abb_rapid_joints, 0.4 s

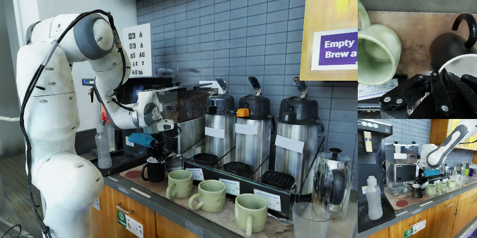R joints -1 -2 20 -142 -8 150 28, 489 158 97, 20 -2 -98, 4 100 -1, 8. Camera -215 -558 498, 74 64 -19, 65 -76 -2
MoveAbsJ [-1.2,-2.3,20.1,-142.1,-8.3,150.0,27.5], vmax, fine, tool0;
g_MoveTo 7.6;

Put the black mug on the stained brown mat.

MoveAbsJ [-1.1,-1.0,20.1,-141.9,-7.9,151.8,26.4], vmax, fine, tool0;
g_MoveTo 0.3;
